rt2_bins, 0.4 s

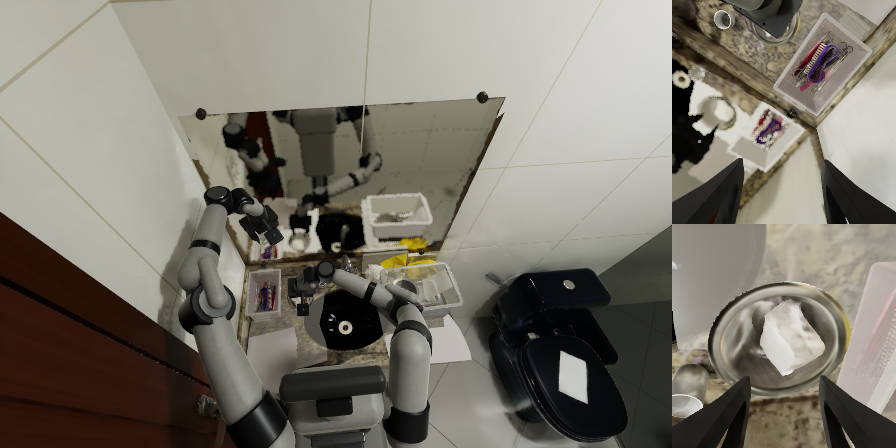R 418 114 97, 14 16 -98, -6 99 15, 43. L 476 194 416, 0 0 -100, -58 82 0, 48. Camera -93 -5 1182, 62 -4 -79, -8 -100 -2

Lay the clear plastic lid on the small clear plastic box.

0 123 86 146 123 113 126 130 128 128 128 128 128 128 118
